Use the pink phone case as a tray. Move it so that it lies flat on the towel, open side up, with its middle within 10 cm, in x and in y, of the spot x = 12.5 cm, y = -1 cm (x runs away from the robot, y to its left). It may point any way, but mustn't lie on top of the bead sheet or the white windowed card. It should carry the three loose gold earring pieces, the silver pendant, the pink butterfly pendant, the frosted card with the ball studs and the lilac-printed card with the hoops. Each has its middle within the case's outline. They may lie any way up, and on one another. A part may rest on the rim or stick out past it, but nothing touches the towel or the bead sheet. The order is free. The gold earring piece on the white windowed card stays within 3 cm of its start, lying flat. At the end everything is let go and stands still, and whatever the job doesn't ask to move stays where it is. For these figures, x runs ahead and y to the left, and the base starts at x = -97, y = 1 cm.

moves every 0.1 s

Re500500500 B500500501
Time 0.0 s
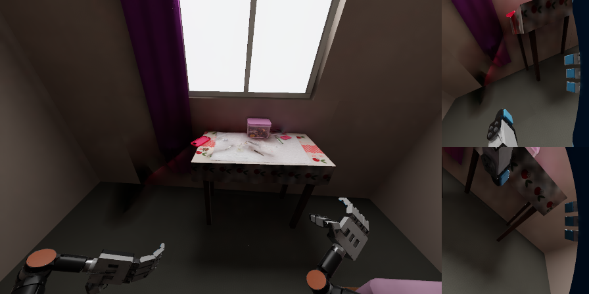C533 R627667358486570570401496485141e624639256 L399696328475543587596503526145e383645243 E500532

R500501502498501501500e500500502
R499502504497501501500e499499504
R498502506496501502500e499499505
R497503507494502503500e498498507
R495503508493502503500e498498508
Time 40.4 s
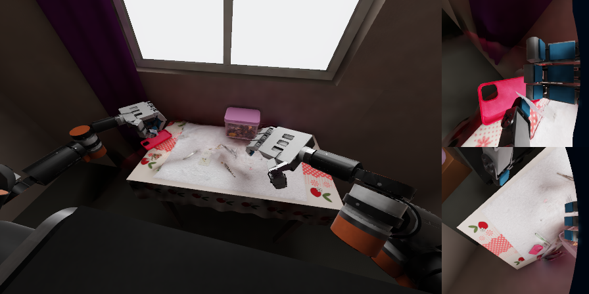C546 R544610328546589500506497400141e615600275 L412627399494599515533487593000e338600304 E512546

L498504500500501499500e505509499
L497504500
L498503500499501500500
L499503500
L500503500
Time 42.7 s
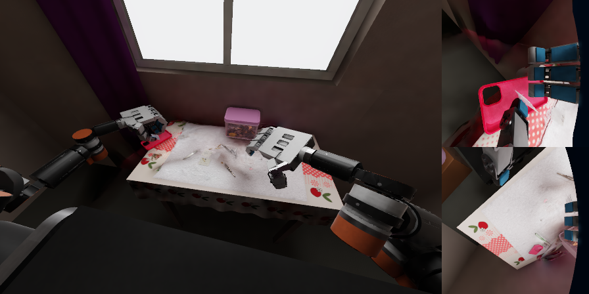C546 R544610328546589500506497400141e615600275 L411632399495599515535488593017e341605304 E512546

L500500500500500500514
hold
hold
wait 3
L500499500
L500492500
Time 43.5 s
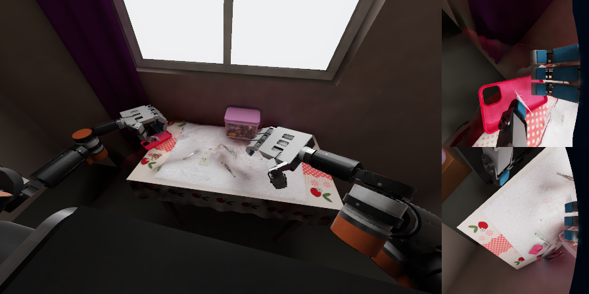C546 R544610328546589500506497400141e615600275 L411631399495599515535488593023e341604304 E512546

L500485500
L500471500501500500516
L500459500501500500516
L499476501500500501506
L499495501
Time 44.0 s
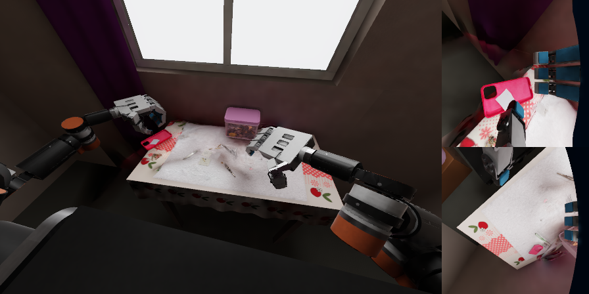C546 R544610328546589500506497400141e615600275 L411618399495599515535488593038e337596306 E512546

hold
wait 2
L501501500e501502500
L504501498500501500500e502503500
L509501496501502501500e504504501
L514502495501503501500e506506502
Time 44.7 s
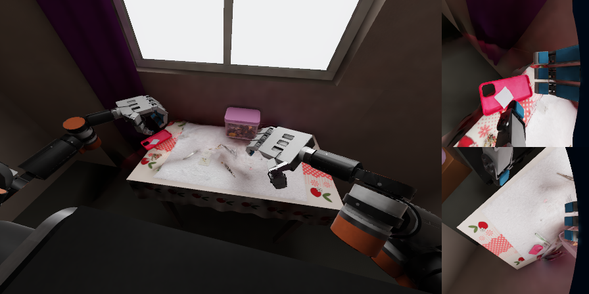C546 R544610328546589500506497400141e615600275 L413618398494599515536488592038e337597306 E512546

L518503493501504501500e509508503
L521503492501504502500e511510504
L523504491501504503500e513510504
L525504491501504503500e514511504
L526503491502504503500e516512504
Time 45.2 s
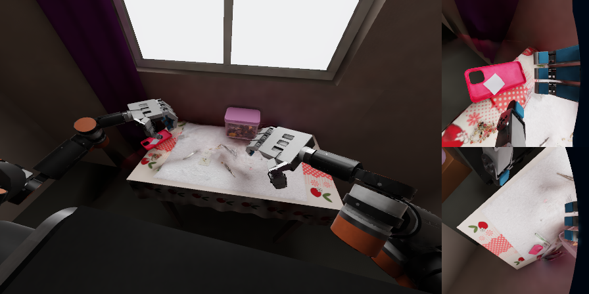C546 R544610328546589500506497400141e615600275 L427621393491598518545488589038e345603308 E512546

L527503491502503504500e518513504
L526504492502502504500e520513504
L525503494503502504500e521513504
L524503494502501504500e523513504
L522502497502499504500e524513504
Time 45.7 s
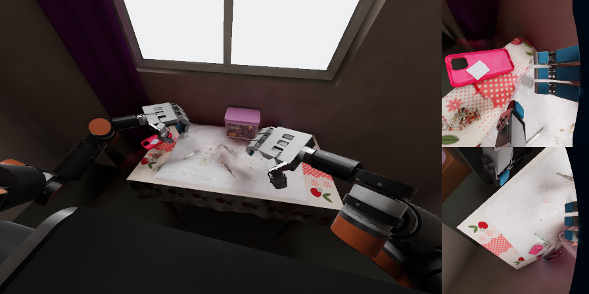C546 R544610328546589500506497400141e615600275 L440623388483596522548489587038e356610310 E512546

L520502499502497504500e525512503
L518500501502496504500e526511503
L516499504502495504500e527510503
L514497506501493503500e528509502
L510496508501492502500e528509501
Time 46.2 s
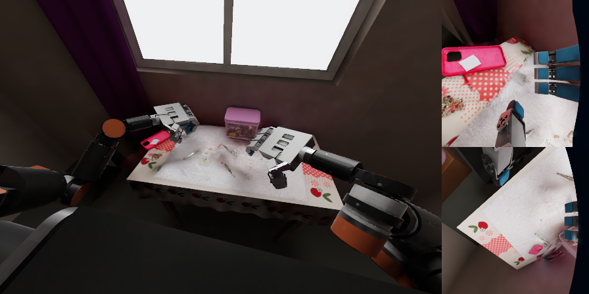C546 R544610328546589500506497400141e615600275 L449623390474594522540490591039e370616312 E512546

L507495509501491502500e527508500
L505495509500489501500e526506500
L502493511501488500500e526506499
L500493511500488499500e526505498
L498493510499487499500e525503499
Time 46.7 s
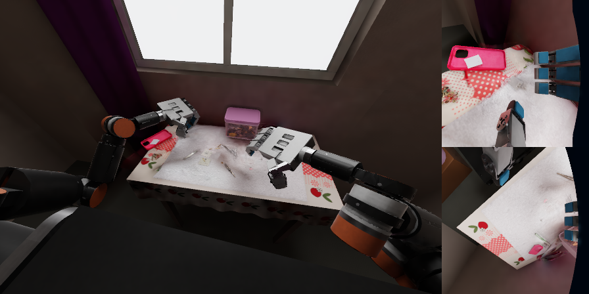C546 R544610328546589500506497400141e615600274 L450620396468594516519490598039e385619311 E512546

L495492510499487499500e523502498
L494492509500487498500e522502497
L493493508499487497500e520502497
L492495507498489497500e519501498
L491495506499490497500e517501497
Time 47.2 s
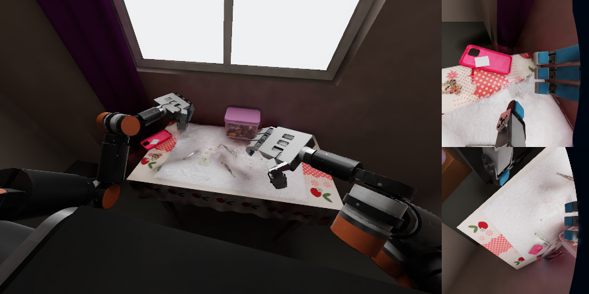C546 R544610328546589500506497400141e615600274 L447616400470595506495492600039e396619310 E512546

L492496505499490497500e514500497
L493497504499491498500e512499498
L494497503499493498500e509500498
L495498501499495498500e507500499
L497499501e504500499
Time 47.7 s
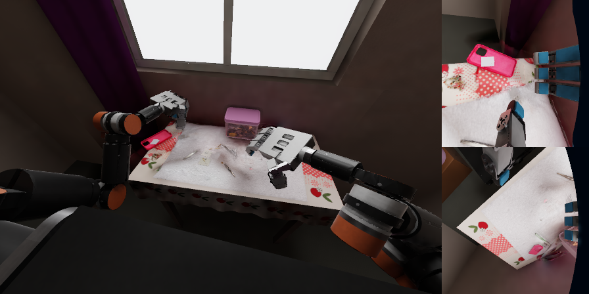C546 R544610328546589500506497400141e615600274 L444614402473596501482494598039e401619309 E512546

Le501500499
hold
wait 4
L500505500500500500505
L500508500500500500505
L500509500e515506489
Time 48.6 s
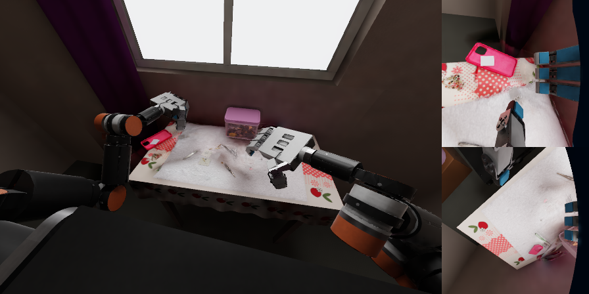C546 R544610328546589500506497400141e615600274 L443616402472596501481493598042e402620308 E512546

L500508500e521506487
L501508499
L500506499
L500505500
L500505500e510502493
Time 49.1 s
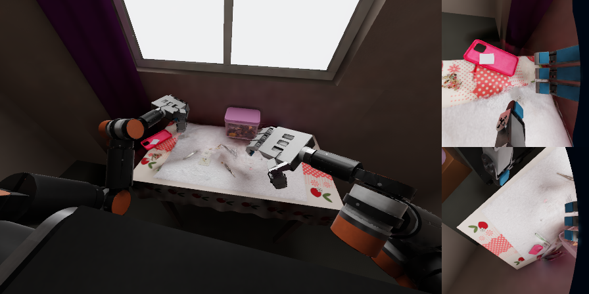C546 R544610328546589500506497400141e615600274 L443620402473596501481494598042e406622304 E512546

L500505500e511502493
L501505499
L500504500
L500503500
L501503500
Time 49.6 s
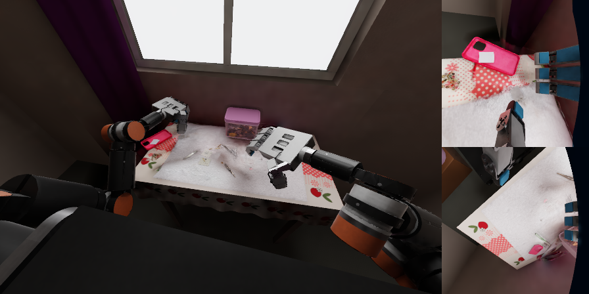C546 R544610328546589500506497400141e615600274 L443621402473596501481494598042e408623302 E512546

L501503500
L500503500
L500503500
L500502500
L500502500
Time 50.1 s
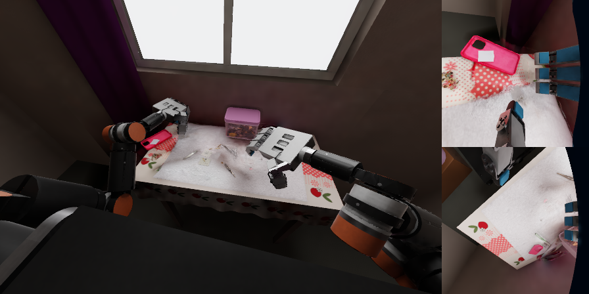C546 R544610328546589500506497400141e615600274 L443623402473596501481494598042e408623301 E512546

L500503500
L500503500
L500502500
L500502499
L500503499
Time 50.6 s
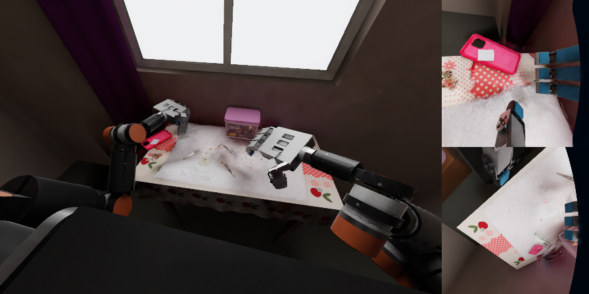C546 R544610328546589500506497400141e615600274 L443624402473596501481494598042e408624301 E512546

L500502500
hold
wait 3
L500503500
L500506500
L500506500
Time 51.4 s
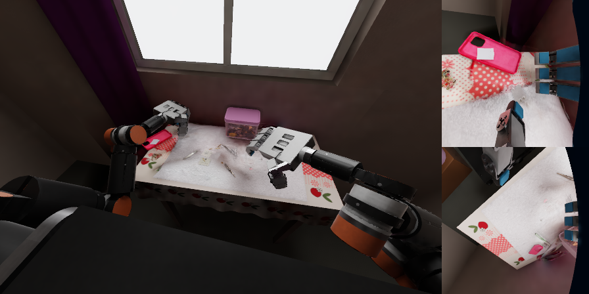C546 R544610328546589500506497400141e615600274 L443626402473596501481494598042e407624300 E512546

L500505500
L500505500
L500505500
L500504499e504501496
L500503499e505501496
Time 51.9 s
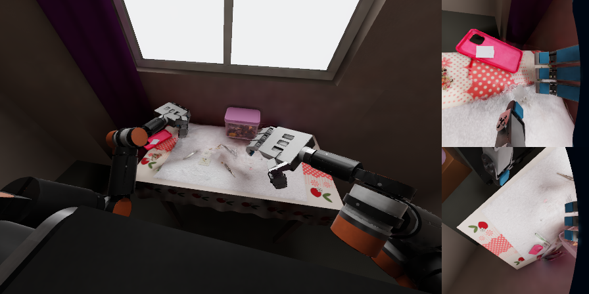C546 R544610328546589500506497400141e615600274 L443628402473596501481494598042e407625299 E512546

L501503500
L500503500
L500503500
L500503500
L500502500
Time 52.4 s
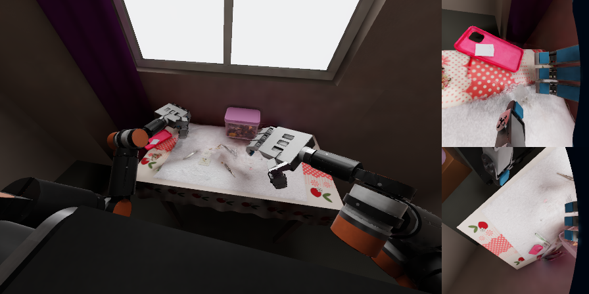C546 R544610328546589500506497400141e615600274 L443629402473596501481494598042e408625298 E512546

L500502500
L500503500
L500503500500499500500
L500502500
L501502499
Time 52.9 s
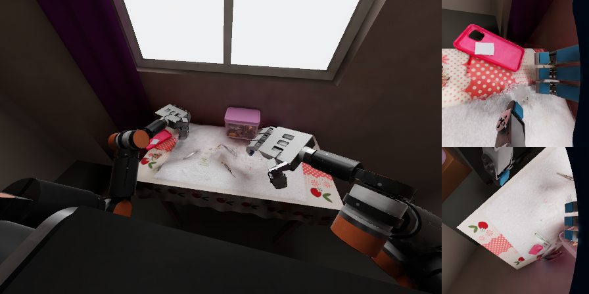C546 R544610328546589500506497400141e615600274 L443631402473596501481494598042e408626297 E512546

L500503499
L500503500
hold
hold
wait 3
L500502500
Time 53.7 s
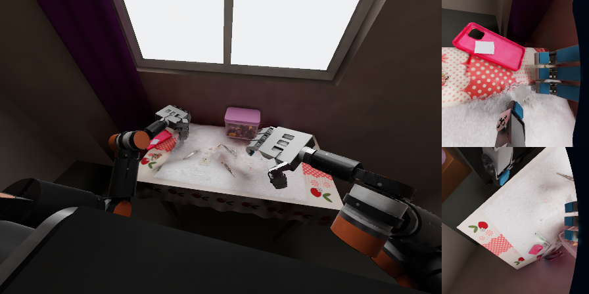C546 R544610328546589500506497400141e615600274 L444632402473596501480494598042e408626297 E512546

L500503500
L500503500
hold
L500500500
hold
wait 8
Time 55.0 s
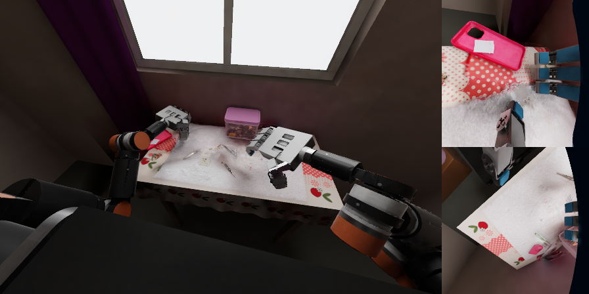C546 R544610328546589500506497400141e615600274 L444632402473596501480494598042e407626297 E512546

L500501500500500500490
L500502500500500500490
L500503500
L500503500
L500503500
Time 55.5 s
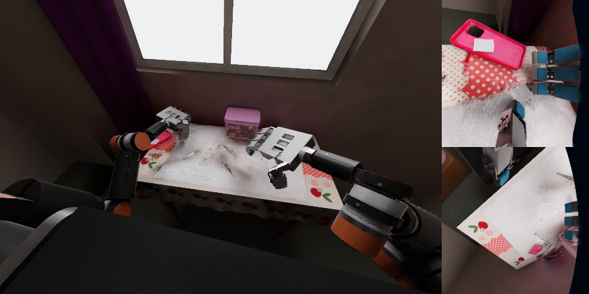C546 R544610328546589500506497400141e615600274 L444633402473596501480494598031e407627296 E512546

L500502500
hold
L500502500
L500503500
L500503500
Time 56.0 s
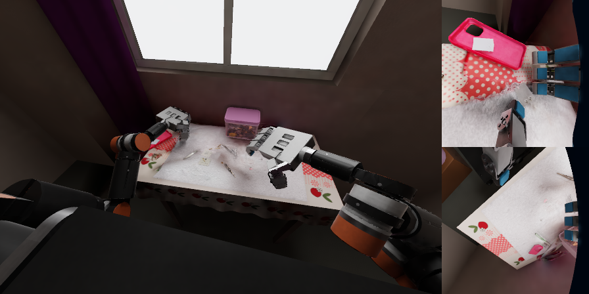C546 R544610328546589500506497400141e615600274 L444634402473596501480493598031e407627296 E512546

L500500500
hold
hold
L500499501
L499498501
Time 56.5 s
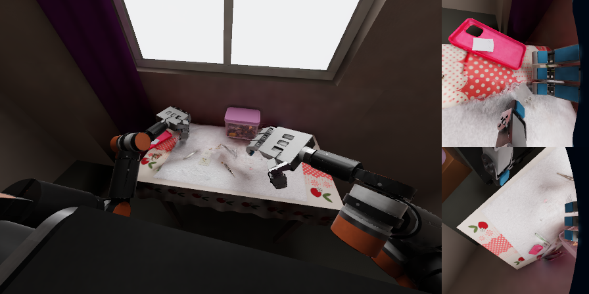C546 R544610328546589500506497400141e615600274 L444634402473596501481494598031e407627296 E512546

hold
hold
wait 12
L500500500500500500496
hold
hold
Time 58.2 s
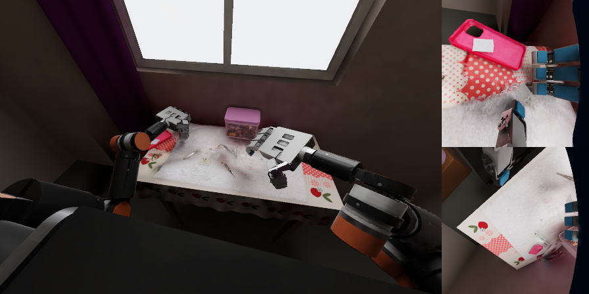C546 R544610328546589500506497400141e615600274 L443634402473596501481494598028e407627296 E512546

hold
L500501500500500500494
L500501500500500500494
hold
hold
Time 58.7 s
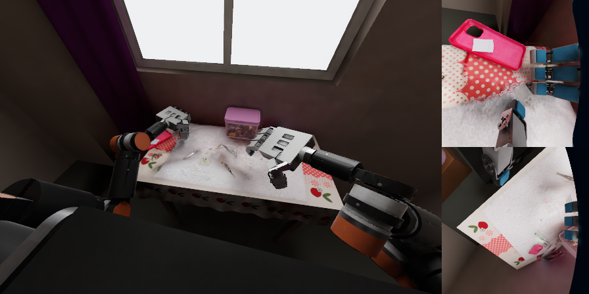C546 R544610328546589500506497400141e615600274 L443633402473596501480494598023e407627296 E512546

L500501500500500500494
L500501500500500500494
hold
hold
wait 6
L500498500
